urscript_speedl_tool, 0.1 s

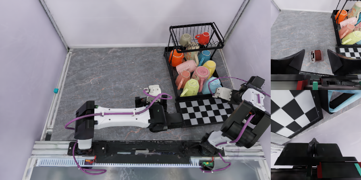R 551 850 410, 17 92 35, 26 -39 88, 0. L 43 729 357, -11 38 92, 99 1 11, 87. Camera 942, -3 87 50, 100 3 0

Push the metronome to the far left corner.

speedl(in_tool([-0.016, -0.022, 0.024, 0.04, -0.01, 0.02]), a=5) # right
rq_move(255) # right
speedl(in_tool([0.000, 0.000, 0.000, 0.00, 0.00, 0.00]), a=5) # left
rq_move(0) # left
